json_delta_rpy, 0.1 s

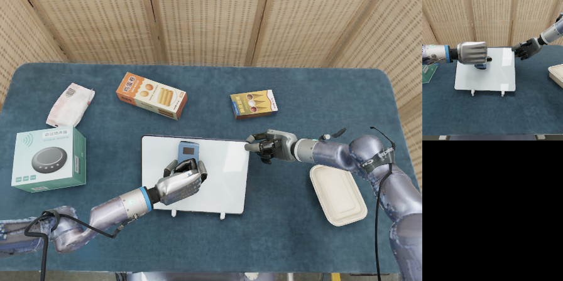R 500 -99 151, 6 99 9, 63 3 -77, 5, tips -20 100 105, -40 110 134, -45 75 99, -54 73 77, -71 74 70. L 442 61 146, 76 4 -65, 2 -100 -3, 54, tips -1 92 121, 13 139 150, 23 79 88, 35 78 70, 53 83 64. Camera 235 -2 847, 37 0 -93, 5 -100 2

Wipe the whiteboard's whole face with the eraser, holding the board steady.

{"right": {"grip": 0.00}, "left": {"position": {"x": 0.1, "y": -0.1, "z": -0.5}, "grip": 0.45}}
